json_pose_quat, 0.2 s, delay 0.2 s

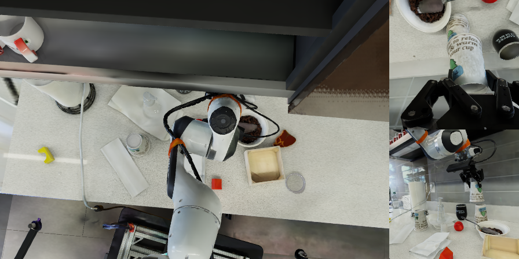R 612 11 259, 49 1 -87, -2 100 0, 63. Camera 232 20 1462, 19 5 -98, 27 -96 0
{"arm": {"position": [0.612, 0.011, 0.259], "rotation": [0.253, -0.011, 0.967, 0.001], "gripper": 0.063}}

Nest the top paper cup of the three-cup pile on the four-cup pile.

{"arm": {"position": [0.633, -0.002, 0.250], "rotation": [0.249, 0.001, 0.969, -0.003]}}
